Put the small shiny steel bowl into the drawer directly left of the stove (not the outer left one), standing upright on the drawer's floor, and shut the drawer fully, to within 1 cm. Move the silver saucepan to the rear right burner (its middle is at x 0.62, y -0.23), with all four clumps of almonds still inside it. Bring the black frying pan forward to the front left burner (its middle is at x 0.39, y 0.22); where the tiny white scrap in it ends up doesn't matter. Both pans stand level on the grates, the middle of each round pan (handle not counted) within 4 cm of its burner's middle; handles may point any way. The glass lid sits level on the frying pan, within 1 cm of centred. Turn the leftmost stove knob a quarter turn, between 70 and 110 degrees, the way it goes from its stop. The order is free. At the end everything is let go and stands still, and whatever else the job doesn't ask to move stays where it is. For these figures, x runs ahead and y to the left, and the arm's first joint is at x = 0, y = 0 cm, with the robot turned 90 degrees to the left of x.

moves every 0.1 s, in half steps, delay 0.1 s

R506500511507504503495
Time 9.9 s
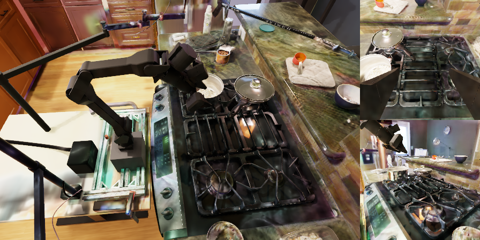C553 R529635375578563506509499400085

R512502522517510507495
R522504550532522516491
R531508571543532522500
R534512601552542526491
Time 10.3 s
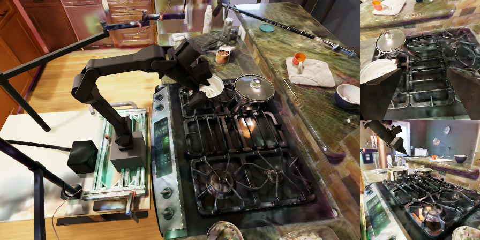C553 R532636382573568508498514401075

R534518616555550529500
R525526627552554531492
R517530626547556528500
R506536626539556525493
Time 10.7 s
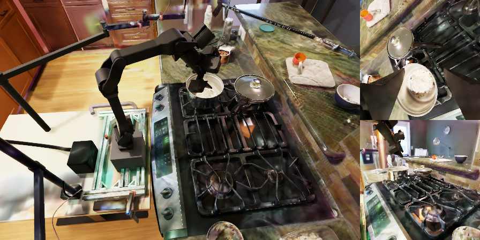C553 R538640406561578509459542419065

R497536627536554524500
R485540624531554519492
R477544623528552516500
R468546619525552513493
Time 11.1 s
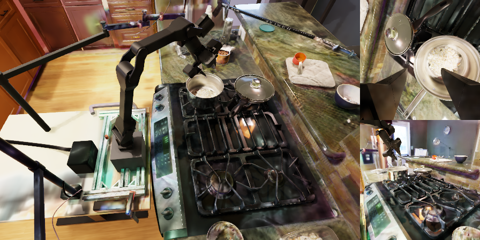C553 R536649431552585505426548452054

R461548614523552512500
R457544597518546508500
R457538582516540504500
R471526555510526502500
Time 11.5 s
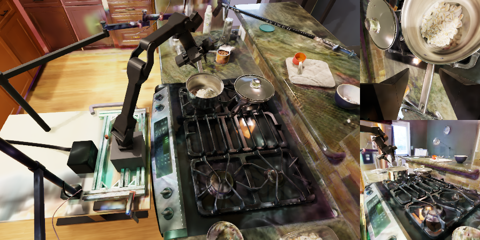C553 R528658452547588500413547487051

R481516535508518501500
R492506514504508500500
R496502505
hold
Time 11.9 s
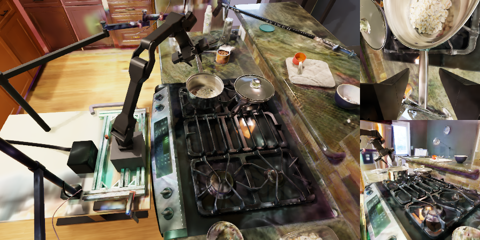C553 R525661458547588498412547499051

hold
hold
hold
R504506500499498502500
R509512499
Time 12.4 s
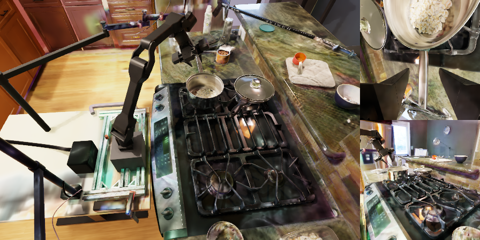C553 R525661458547588498412547498051

R519528497498498506500
R523542497498496510500
R526550496497496512500
R526552496496496509500
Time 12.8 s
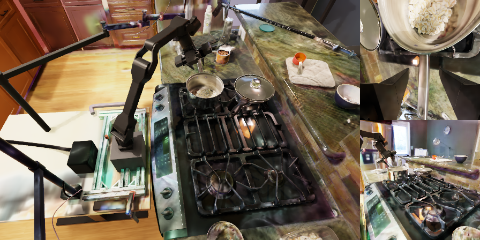C553 R529667457543590498410543496051

R522552498495498507500
R518548503496498505500
R516540502496500505500
R514534502
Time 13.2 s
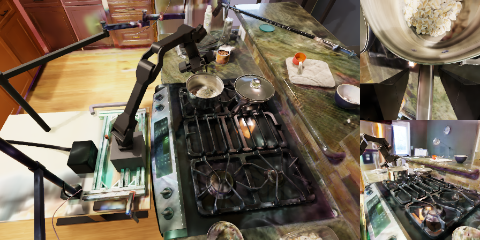C553 R533677457539592496408538494051

R510524502
R506516500
R502508501497500501460
R500504500499500502460
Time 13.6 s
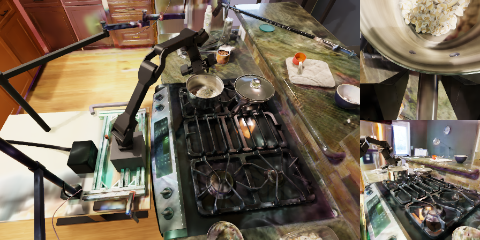C553 R535682457538592495407537494043

R499500502500500500465
R500500500500500500486
R500498500500500500487
R500500500500500500487
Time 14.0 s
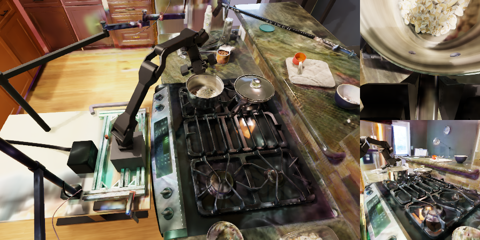C553 R535682457537593495407537493014

R500500500500500500487
R494500500498494499490
R487498499496490498490
R474500494490478498490
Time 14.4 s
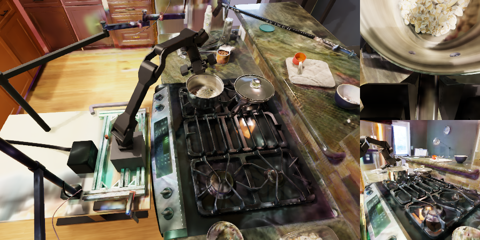C553 R534682457538593495408537491014

R464498492484468496490
R454498485481458494490
R450498479478452491490
R452496474479450489490
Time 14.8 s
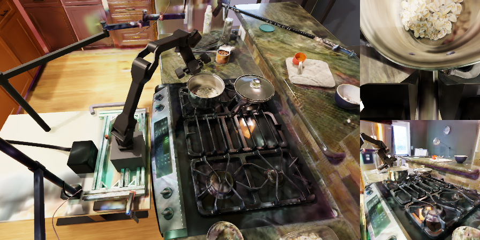C553 R525681454542590495416537461013

R454494470481450488490
R458496465484452487490
R463494463485452485490
R469492459486452481490
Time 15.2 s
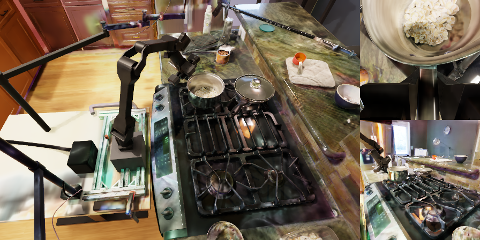C553 R517681448549587500435537434013

R472490458487450479490
R476480460491458481490
R480468464492466484490
R484444472495478487490
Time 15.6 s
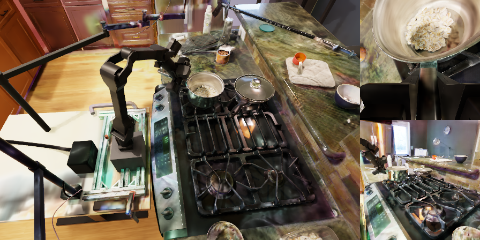C553 R511678440557581511464537414013

R486428481498488490490
R488420486500496494490
R489424489
R494442493
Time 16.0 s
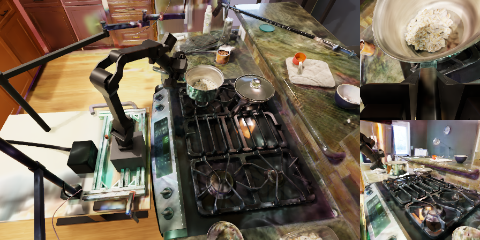C553 R508666437559579514472536411013

R498460495
R501478498
R500486500
R502492501
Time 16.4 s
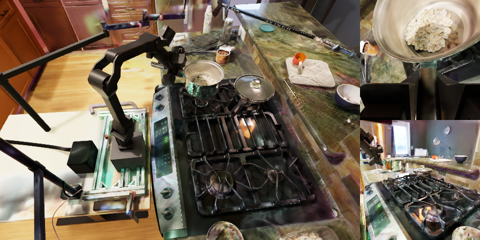C553 R507660436559579514473536411013

R502494501
R503494499
R503494499
R503494499
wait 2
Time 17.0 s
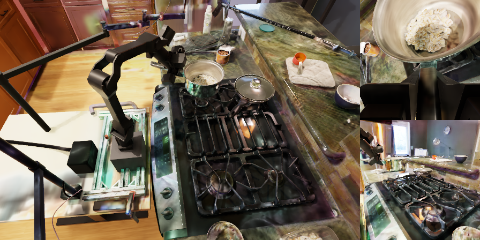C553 R507660436560579514473537411013

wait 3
R508500492
R513502484499500502490
R529502462497500503490
R539502447497502503490
R550504421497502503490
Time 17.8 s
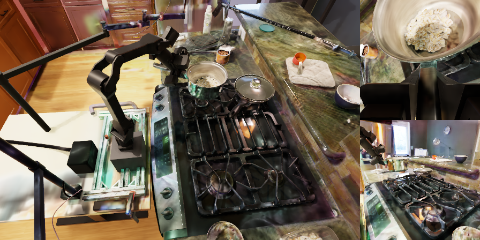C553 R511659431559579513472536411013

R555504404497502503490
R555502389
R549502384497502501490
R546500389
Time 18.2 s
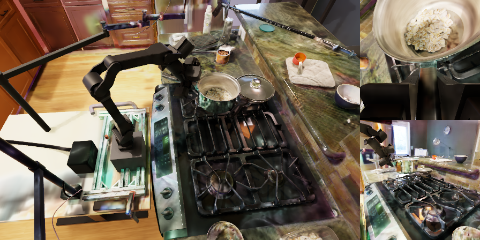C553 R522660411558581511469534411013

R550496395498502499490
R562492404497502497490
R571490413
R583492420
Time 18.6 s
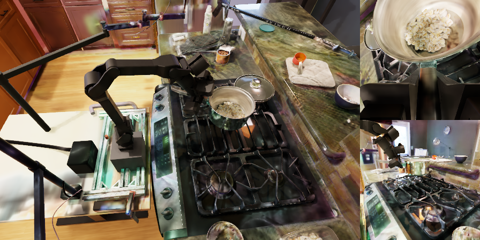C553 R533659390559581509467533412013

R593496424500500500490
R596502421
R593506417
R585512410500502500490
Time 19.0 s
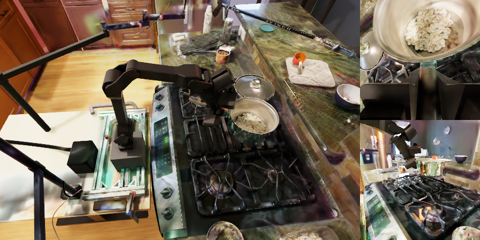C553 R552659374558581508466533412013

R579518405
R568524405501500498490
R561528406502500496490
R553534416
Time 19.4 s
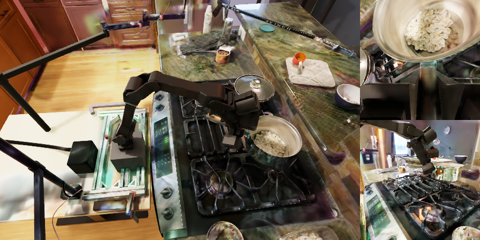C553 R567664354558581507465533413013

R549540425
R537544442
R529546456
R522540472
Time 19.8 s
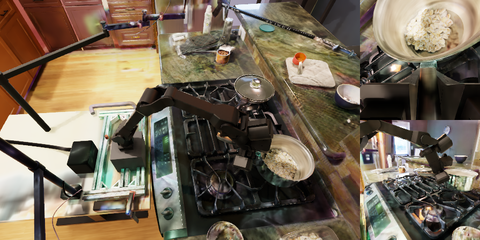C553 R575674339559581507464534413013

R517536481
R510524491
R505518498
R501512503
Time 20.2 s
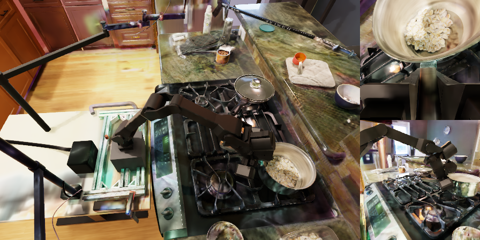C553 R578680336559580507465534413013

R499510502
R498508504500500500518
R497506503500500500518
R498506504500498500517
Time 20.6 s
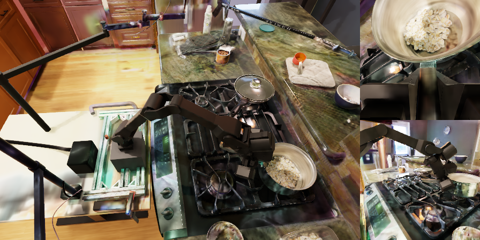C553 R578680335561579506465534413023

R498508506
R496510505
R497508501
R497506501
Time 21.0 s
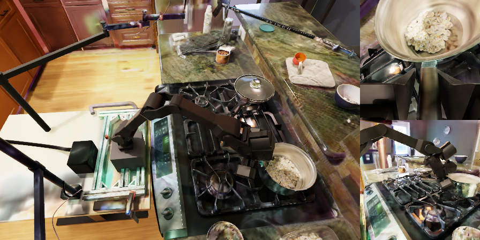C553 R578680336561579507466534412029

hold
R499504502
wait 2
R496494498
R492488499
R480472496
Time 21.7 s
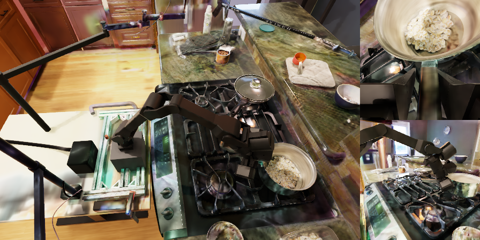C553 R578680336561579507466534412029

R471458492
R463440495
R457432499
R458430522497498501500
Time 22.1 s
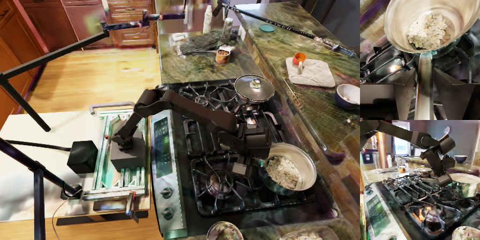C553 R570670335561579507466534413029

R461434542494494500500
R470450576484484498500
R479462597477476497500
R487478618468466498500
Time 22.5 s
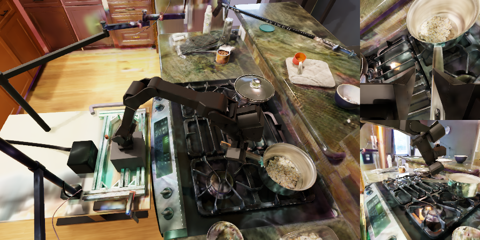C553 R565660345560579506473528408029

R491488624463462495500
R502498624466454494513
R513502620470448494513
R530512614480438496516
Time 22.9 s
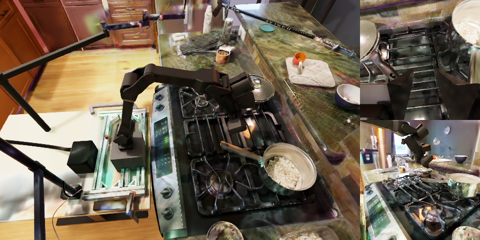C553 R564659370561579506502506400040

R544522614487432499507
R549530616493426497514
R547536615495424496508
R539536603499430493506
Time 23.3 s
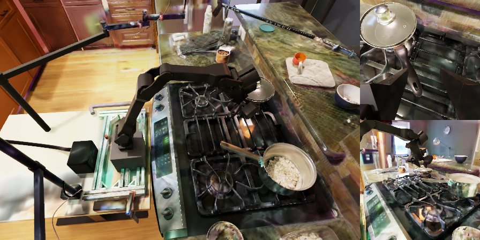C553 R573665393554580528549498413057

R526532589500440494500
R516520561502460494500
R509512541502474496500
R506504518502488496500
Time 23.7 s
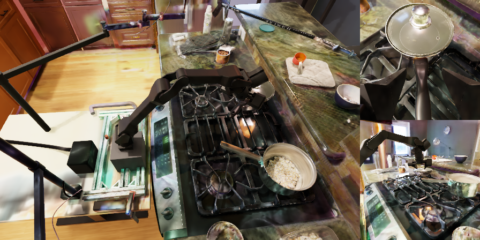C553 R577672409542578547577497436060

R503498503
R501496498
R500494500
R500494500
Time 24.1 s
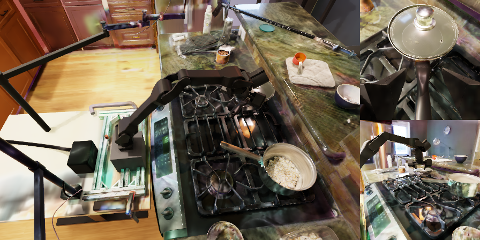C553 R578672410541577549579497439060

R500494500
hold
hold
hold
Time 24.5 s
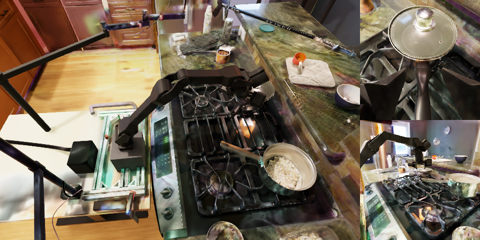C553 R578671410541577549579497439060

hold
R502508501
R501518503501502503500
R504534506503504503500
R510544508503504503500
R512552514
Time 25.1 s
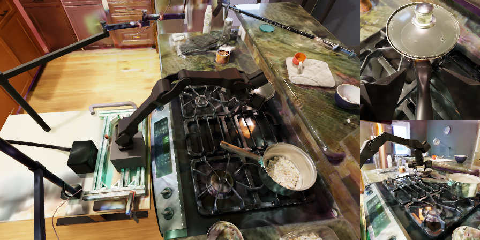C553 R578676411541577549578498437060

R513554516501502503500
R513544516
R514534514
R510522513
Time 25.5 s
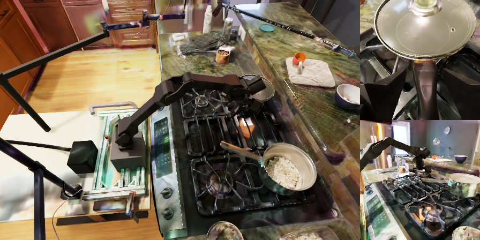C553 R580685414540577549577500437060

R508514508
R503506503500500500460
R502504501500500500460
R500506500500500500460
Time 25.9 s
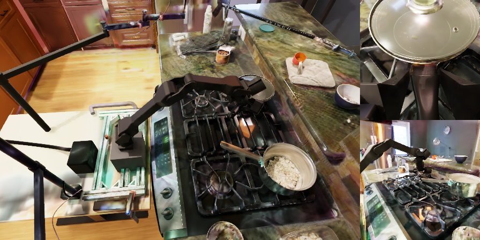C553 R582687415541577549577499436041

R500504500499500502465
R500506500499500502465
R500504500500500500465
R497496501
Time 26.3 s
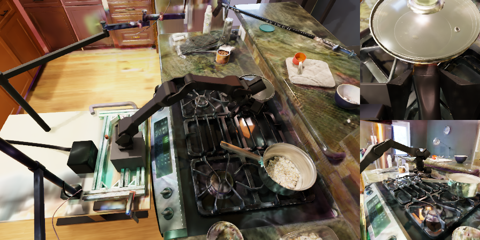C553 R582687415541577549577500437036

R496486498503500499490
R494468498
R491454496503500497490
R493452497
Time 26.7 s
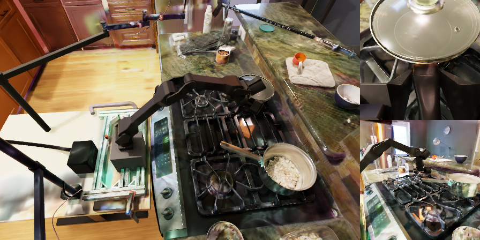C553 R580686415540578549577501436036

R496454498
R504460502502498494490
R503472503
R503478503
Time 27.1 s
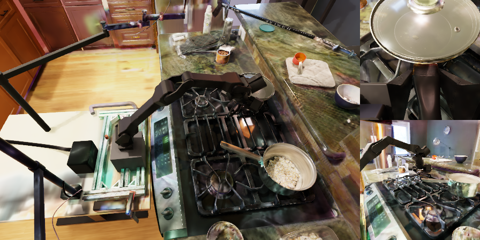C553 R579682414539578549577502436036

R503482503
R503482503
R505480504
R504484502
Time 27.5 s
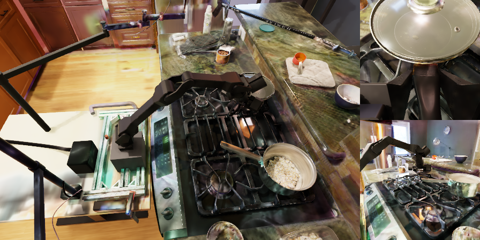C553 R579682414540577549577502436036

R503490499
R500496500
hold
hold
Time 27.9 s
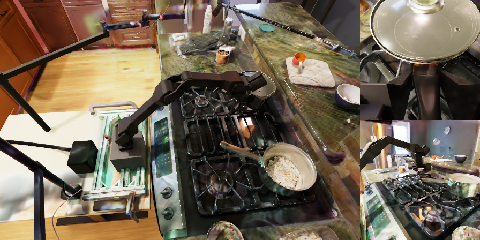C553 R580680414540577550577501436036

hold
R494500500
R489500500
R474500500500502500490
R461502499
R442502499500504500490
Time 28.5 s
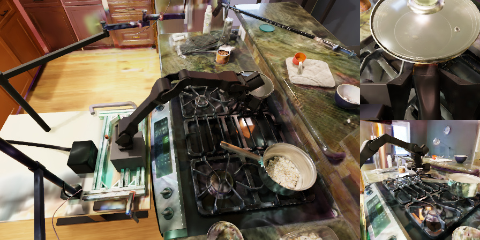C553 R576680414541577550577500436036

R425504499502506501490
R409506499502506501490
R399508499500506500490
R393508497500506500490
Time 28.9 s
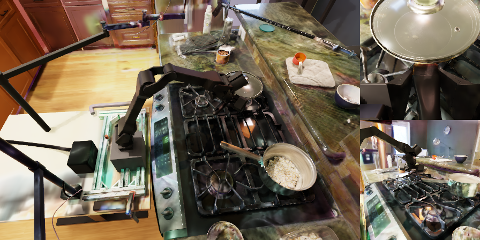C553 R560680414542576549575501433036

R390508498500506500490
R391508496500506500490
R391506496500506500490
R396510495499506502490
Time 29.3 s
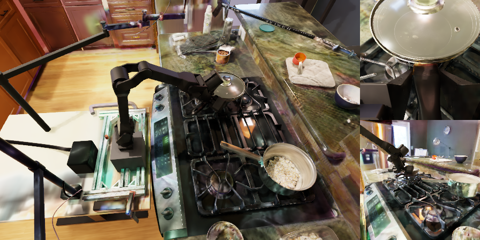C553 R538681413545576547572500431036

R402514496
R417522496500504500490
R431524495
R450526494
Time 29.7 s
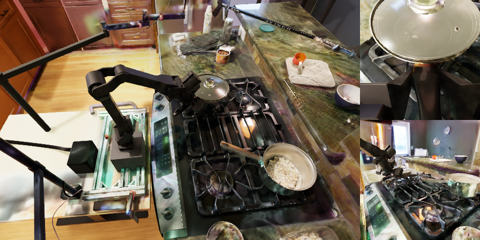C553 R519683413545576546571500429036

R465524496
R484522498
R494518498
R498514499
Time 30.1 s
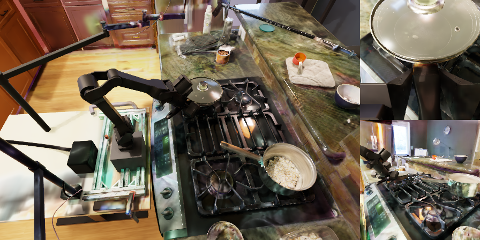C553 R513687412546576546570500429036

R499512497
R499510497499502502518
R497508497498502504518
R497508497498500504517
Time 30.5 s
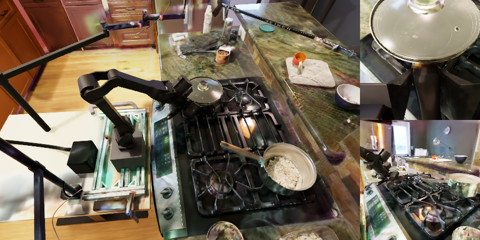C553 R514687413548574547570499429044

R495510496
R493514495
R495512496
R499506497
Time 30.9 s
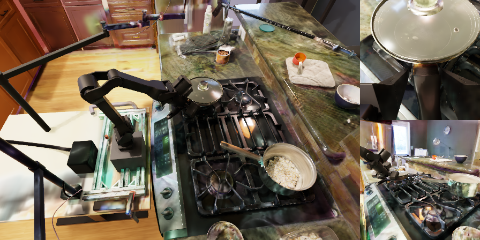C553 R513687413547575547570500429052

R498504499
hold
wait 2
R500492500
R499486497
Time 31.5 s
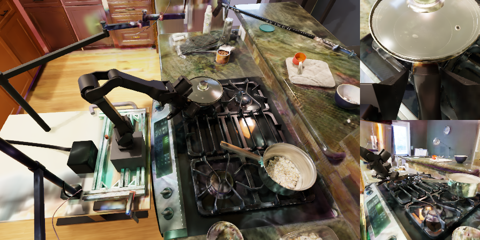C553 R513688413547575547570500429052

R500466500
R500452500
R488444514500504504500
R476444527499506508500
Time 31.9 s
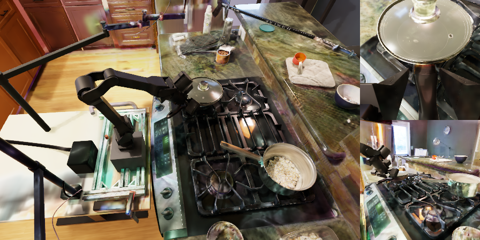C553 R513681413546576546570501429052

R454456552496512516496
R439468568494516519500
R420476577491520516495
R410480575491522511500
